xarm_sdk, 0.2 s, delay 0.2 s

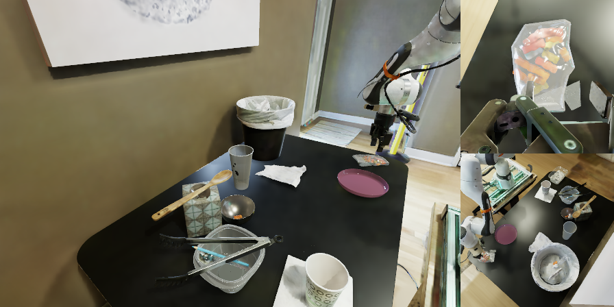R 341 -559 87, -1 2 -100, -57 82 2, 64. Camera 224 581 567, 60 -65 -47, -75 -66 -3
arm.set_servo_cartesian([341.3, -559.4, 86.5, 178.9, 0.1, -145.5])
arm.set_gripper_position(614)

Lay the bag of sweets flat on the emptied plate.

arm.set_servo_cartesian([347.5, -569.6, 41.7, 179.7, 0.1, -144.4])
arm.set_gripper_position(616)
